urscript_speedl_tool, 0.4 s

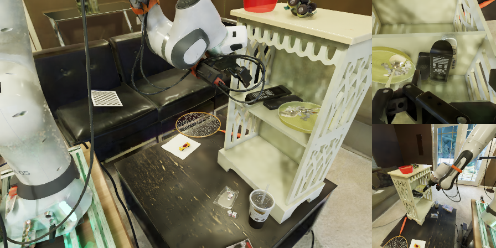R 173 349 736, 50 79 36, -53 -6 85, 84. Camera 894, -2 58 81, 100 3 0

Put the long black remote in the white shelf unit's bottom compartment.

speedl(in_tool([-0.001, 0.005, 0.008, 0.00, -0.04, 0.00]), a=5)
rq_move(0)
